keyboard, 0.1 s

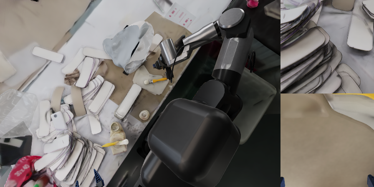R 149 913 346, 3 99 15, -94 8 -34, 76. L -280 793 -311, -42 59 69, 83 -4 55, 101. Camera 1037, 0 99 16, 100 0 0

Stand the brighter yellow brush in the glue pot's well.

R> d17 f2 w31 i4 e8 x1
